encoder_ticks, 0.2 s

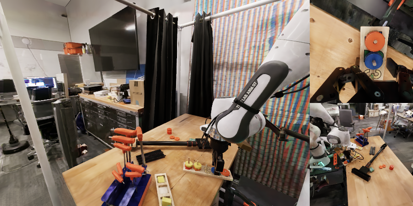R joints -10 -15 -9 -173 -4 159 -43, 291 -88 28, 0 0 -100, -48 88 0, 51. Camera 140 457 474, 68 -69 -24, -71 -70 -2
1938,1874,1942,75,2002,3852,1554,51

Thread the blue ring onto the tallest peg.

1938,1874,1942,75,2002,3852,1554,12
